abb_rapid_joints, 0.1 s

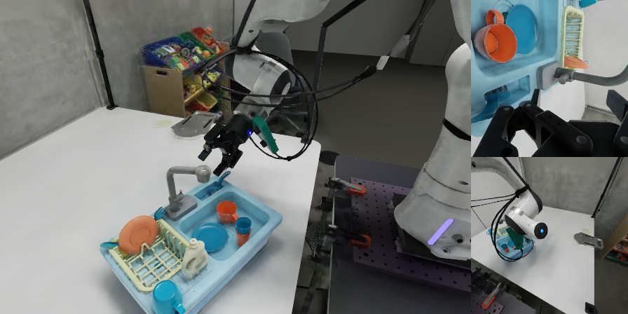R joints 12 33 -31 -129 93 109 -62, 544 15 202, 38 76 -52, 23 47 85, 88. Camera 289 549 640, 26 -78 -57, -95 -32 0
MoveAbsJ [12.2,33.3,-30.9,-129.1,93.5,109.1,-62.5], vmax, fine, tool0;
g_MoveTo 88.0;

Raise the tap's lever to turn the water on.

MoveAbsJ [11.0,33.9,-30.8,-128.0,93.1,106.9,-62.1], vmax, fine, tool0;
